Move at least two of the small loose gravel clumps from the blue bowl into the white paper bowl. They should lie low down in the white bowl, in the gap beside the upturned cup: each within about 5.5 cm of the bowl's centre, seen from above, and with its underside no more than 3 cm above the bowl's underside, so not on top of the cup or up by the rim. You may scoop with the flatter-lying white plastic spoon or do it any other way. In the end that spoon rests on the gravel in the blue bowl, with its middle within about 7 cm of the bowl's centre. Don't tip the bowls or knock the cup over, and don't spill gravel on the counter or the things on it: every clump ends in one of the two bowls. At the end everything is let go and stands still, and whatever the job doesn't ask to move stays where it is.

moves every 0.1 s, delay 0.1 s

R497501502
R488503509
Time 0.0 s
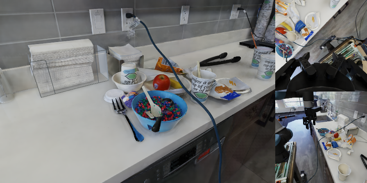C530 R619511363498600496598501481085

R474508518500502499500
R457514526500503499500
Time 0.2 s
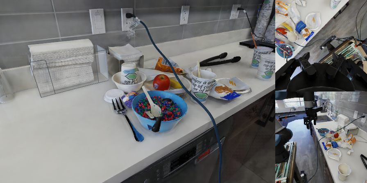C530 R617511365499600496598501481085

R440521529500505499500
R423529528501505499500
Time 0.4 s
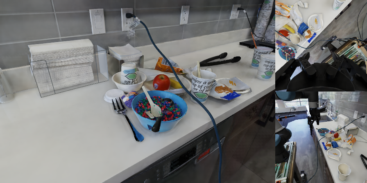C530 R608514370499600497598500478085

R408538522501505499500
R396548513501505499500
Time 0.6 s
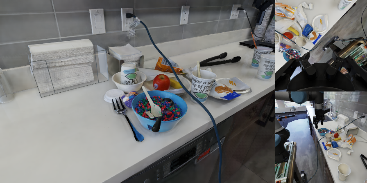C530 R594519375499600497597500475085

R389557500500505499500
R386565485501506499500
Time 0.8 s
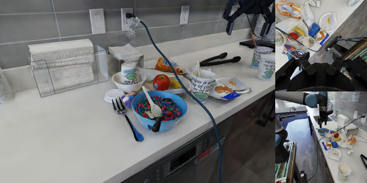C530 R575527378500600498596500472085

R390570471501505499500
R398571460501505500500
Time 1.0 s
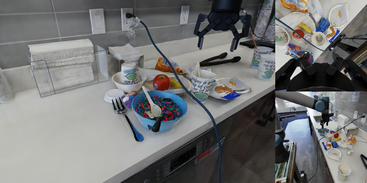C530 R555539375500600499595500469085

R412568454500504500500
R428560453500504500500
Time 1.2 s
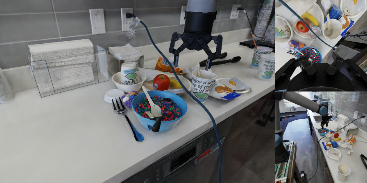C530 R537551368500600500594500466085

R448548459500503500500
R469531472
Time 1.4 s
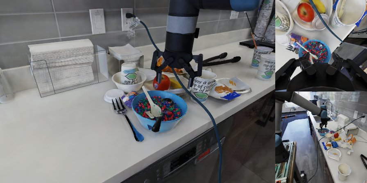C530 R524561360500600500593500464085

R487515486
R497505496
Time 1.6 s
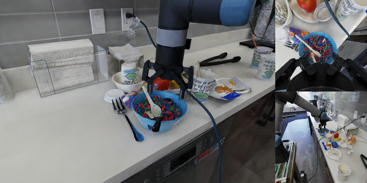C530 R519566355499600500593501463085

R500502499
R501502499
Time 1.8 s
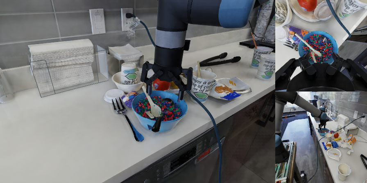C530 R518567355499600500593500463085

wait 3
R505504501500499499460
R510507502500497499460
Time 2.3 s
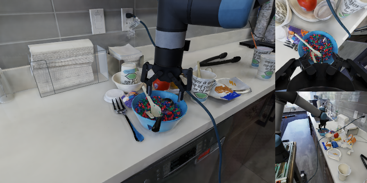C530 R519567355500600500593500463084

R510507502500497500460
R506509502500498500460
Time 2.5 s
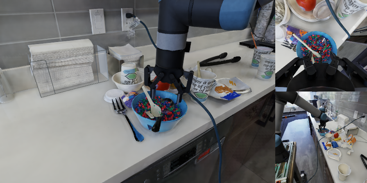C530 R520568355500600500594500465060

R501511501500500500467
R501510501500500500479
